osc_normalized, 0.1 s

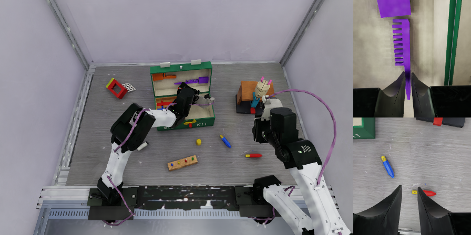R 208 -273 215, 76 7 -64, 10 -100 0, 22. L 503 -1 126, 94 -24 -25, -24 6 -97, 7. Camera -159 17 955, 50 2 -87, 0 -100 -2

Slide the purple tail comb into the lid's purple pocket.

[0.000, 0.000, 0.000, 0.000, 0.000, 0.000, 0.50, -0.003, 0.001, -0.003, 0.000, 0.000, 0.000, 1.00]
